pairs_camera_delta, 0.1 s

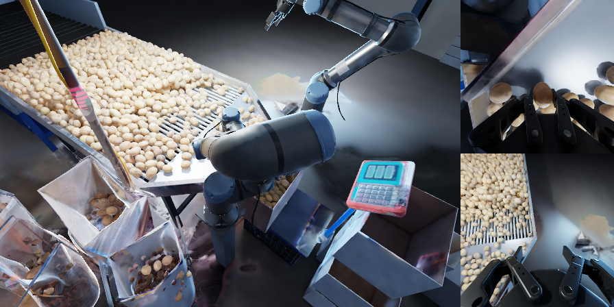R 219 -690 1202, -38 32 87, 65 -57 49, 87. L 5 42 1109, 1 65 76, -84 -41 36, 41. Camera 1110, -1 -65 -76

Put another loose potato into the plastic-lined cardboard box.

R: grip=+1 | L: position x=-19 y=-25 z=-43 rotation rx=+0.0 ry=+0.8 rz=+1.5 grip=-41
